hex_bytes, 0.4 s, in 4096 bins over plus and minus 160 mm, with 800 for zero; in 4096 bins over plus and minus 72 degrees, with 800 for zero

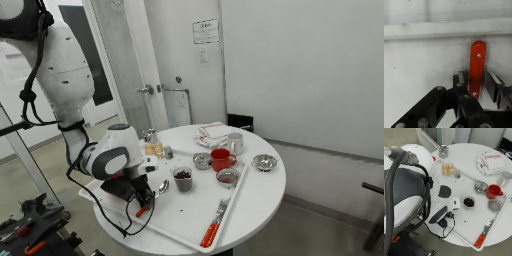R -258 558 524, 0 100 -1, -85 0 52, 28. Camera 578, -6 43 90, 99 14 0

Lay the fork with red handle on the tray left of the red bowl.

8027E27447FF804802ADF
